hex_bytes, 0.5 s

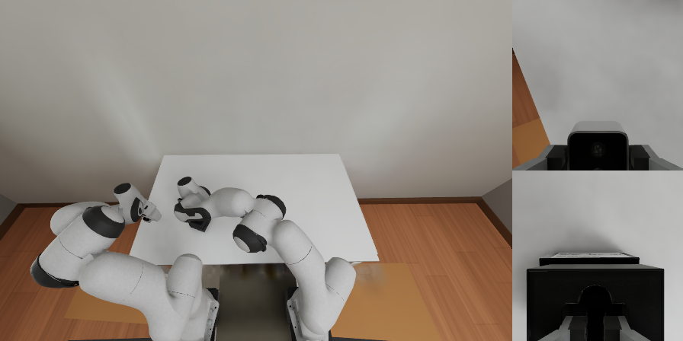R -298 1074 517, 8 98 -17, 93 -13 -33, 12. L -571 1051 502, 0 100 0, 94 0 -34, 42. Camera 1154, 2 78 62, 100 -2 0

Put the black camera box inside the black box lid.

86A79380D81081B80BBB180080080080080080082B
